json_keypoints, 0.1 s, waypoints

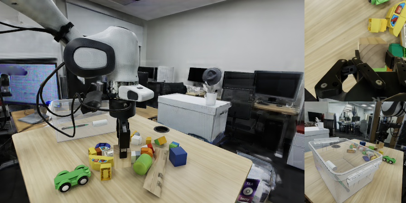R 428 -298 109, -1 -1 -100, 61 80 -1, 52. Camera 147 -606 371, 79 57 -24, 60 -80 5
{"arm": {"points": [429.5, -297.1, 228.9, 406.1, -326.5, 109.5, 449.4, -269.5, 108.4]}}

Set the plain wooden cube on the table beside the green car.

{"arm": {"points": [327.7, -299.7, 241.1, 320.4, -315.0, 121.2, 334.4, -285.9, 121.0]}}
